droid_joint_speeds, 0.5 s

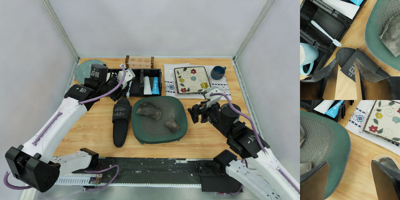R joints 33 33 37 -23 5 0, 224 -178 233, 83 44 -34, 48 -88 3, 64. L joints -21 68 64 -36 17 31, 303 153 237, 57 -54 -62, -79 -57 -23, 26. Camera -112 13 856, 51 2 -86, 2 -100 -1

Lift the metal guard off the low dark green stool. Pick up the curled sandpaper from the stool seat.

[0.96, -0.06, -0.48, 0.54, 0.67, 0.04, 0.25, -0.45, 0.84, 0.82, -0.69, -0.05, 0.58, 0.68]
